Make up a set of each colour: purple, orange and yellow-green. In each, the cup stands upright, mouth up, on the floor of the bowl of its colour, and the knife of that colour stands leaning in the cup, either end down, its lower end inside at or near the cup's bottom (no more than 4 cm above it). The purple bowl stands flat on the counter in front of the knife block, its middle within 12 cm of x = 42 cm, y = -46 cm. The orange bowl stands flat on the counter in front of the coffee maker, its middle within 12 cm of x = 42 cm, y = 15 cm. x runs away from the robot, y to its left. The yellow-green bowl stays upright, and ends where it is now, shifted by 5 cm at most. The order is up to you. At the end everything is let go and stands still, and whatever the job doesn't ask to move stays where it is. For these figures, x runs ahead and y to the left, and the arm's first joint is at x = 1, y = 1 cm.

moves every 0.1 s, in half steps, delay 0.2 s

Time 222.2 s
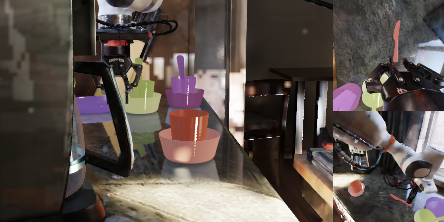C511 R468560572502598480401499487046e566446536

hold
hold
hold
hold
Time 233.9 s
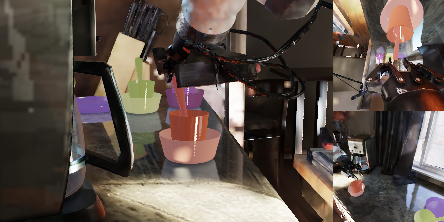C511 R507533498482557580403504475045e601425497

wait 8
R502482483
R506464467
R511428450
R520394440
R528392449501504496540
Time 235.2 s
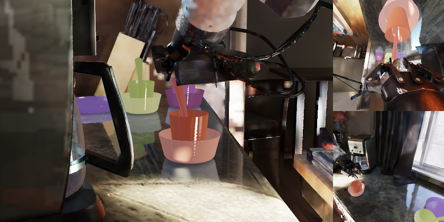C511 R505531495479557580404502473045e602425496

R530402462501504496540
R530424479500504494540
R529442489501504493531
R528462496500504492521
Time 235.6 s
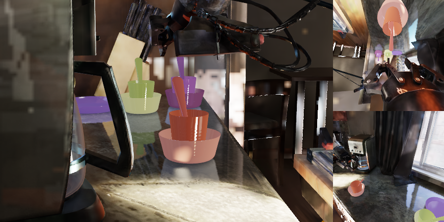C511 R505519488478556580404501473063e605425496

R528474499500504492512
R530482500500504492500
R530486500500504492500
R528486502500504492500
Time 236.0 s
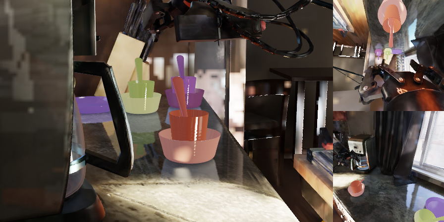C511 R505514487478556580404501473089e608424495

R528486502501504493500
R523486499500502494500
R514488499
R507494501
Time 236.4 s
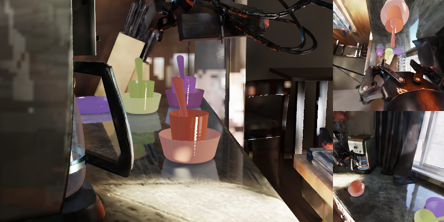C511 R508513487481557580403503475089e609424495

R502498504
R499504504
R499506504
R499506501
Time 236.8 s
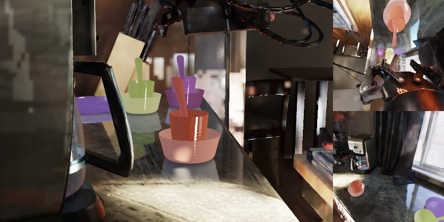C511 R509512486481557580403504475089e610424495

R500506500
R500506500
R500506500
R499506499
R499504499
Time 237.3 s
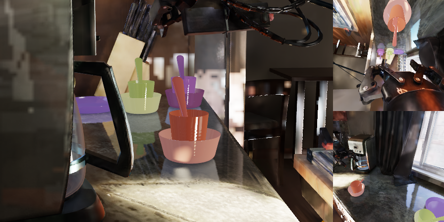C511 R509512487482557580403504475089e610424495

R497502497
R496502499
R496502499
R496502499
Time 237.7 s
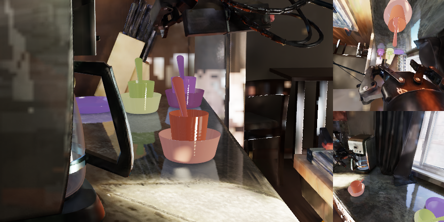C511 R509512487482557580403505475089e610424495

R496502499
R496502499
R496502499
R496502499
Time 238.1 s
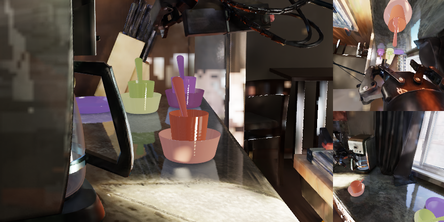C511 R509512487482557580403505475089e610424495

R497502497
R497500497
hold
hold
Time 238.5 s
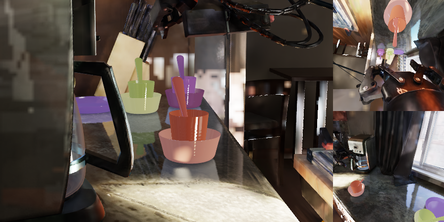C511 R509513487482557580403505475089e610424495

done
